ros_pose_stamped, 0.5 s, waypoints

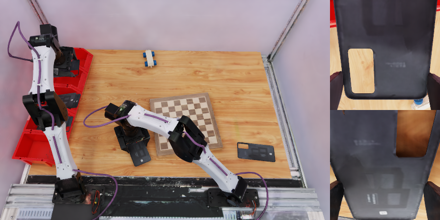R 203 94 23, -1 -1 -100, 41 -91 0, 76. L 523 393 160, 35 14 -93, 94 -2 35, 76. Camera -157 -26 992, 49 0 -87, 2 -100 1
right_pose: {position: {x: 0.2032, y: 0.0936, z: 0.0226}, orientation: {x: 0.978, y: 0.207, z: -0.006, w: 0.003}}
right_gripper: {position: 0.0759}
left_pose: {position: {x: 0.5230, y: 0.3935, z: 0.1597}, orientation: {x: 0.692, y: 0.696, z: 0.176, w: 0.078}}
left_gripper: {position: 0.0756}

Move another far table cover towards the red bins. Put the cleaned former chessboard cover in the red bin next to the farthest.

right_gripper: {position: 0.0630}
left_pose: {position: {x: 0.5220, y: 0.3957, z: 0.1345}, orientation: {x: 0.692, y: 0.703, z: 0.155, w: 0.059}}
left_gripper: {position: 0.0623}
